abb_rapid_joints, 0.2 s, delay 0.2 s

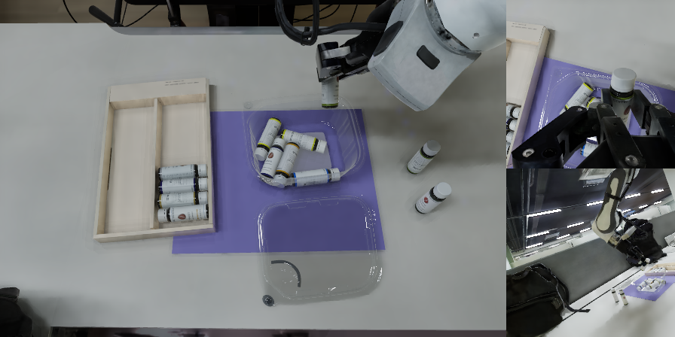R joints 10 26 0 -110 -14 108 3, 499 28 165, -40 -32 -86, -29 93 -22, 22. Camera 836 -81 553, -44 0 -90, 1 100 -1
MoveAbsJ [10.2,26.1,-0.2,-110.0,-14.4,108.5,3.1], vmax, fine, tool0;
g_MoveTo 21.6;

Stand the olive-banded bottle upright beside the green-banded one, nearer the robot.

MoveAbsJ [12.7,27.0,4.7,-109.1,-24.1,104.3,-14.2], vmax, fine, tool0;
g_MoveTo 0.3;
